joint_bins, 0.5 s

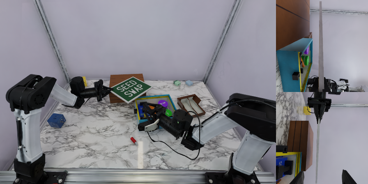R joints 58 100 28 72 12 -89, 266 -49 173, 70 71 0, 0 0 100, 52. L joints -12 119 58 58 61 -90, 430 152 158, 28 -96 -3, 6 -1 100, 6. Camera -180 1 658, 76 -1 -64, 0 -100 1

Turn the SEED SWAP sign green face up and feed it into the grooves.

128 128 128 128 128 128 141 128 128 128 129 127 128 0
